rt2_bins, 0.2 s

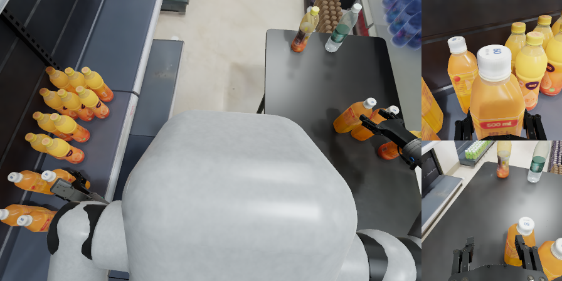R 410 -445 253, 84 35 -42, 39 -92 0, 60. L 129 555 87, 40 88 -25, 91 -41 2, 61. Camera 17 26 894, 37 4 -93, 11 -99 0

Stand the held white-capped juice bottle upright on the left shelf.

0 126 87 126 128 129 112 41 114 157 118 126 125 144 182
